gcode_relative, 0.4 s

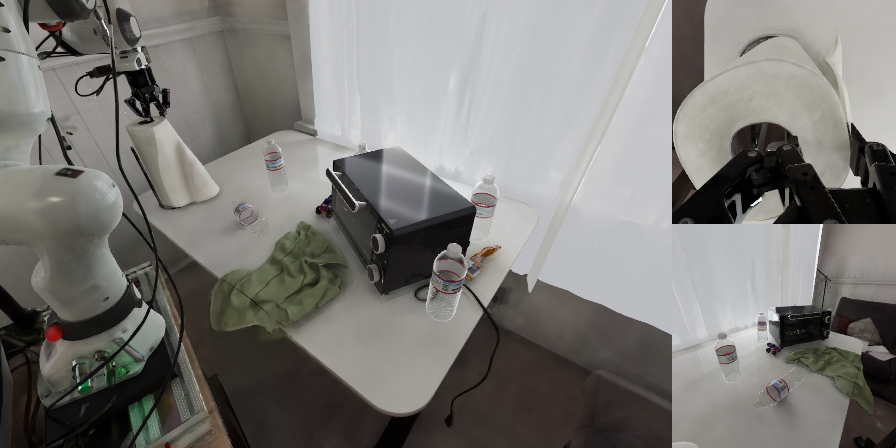R 264 610 273, -2 1 -100, 94 34 -2, 37. Camera 154 -572 635, 42 66 -62, 81 -58 -7

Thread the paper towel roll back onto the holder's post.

G91 G1 X0.0 Y0.0 Z0.0 A0.0 B0.0 C0.0 S0.1
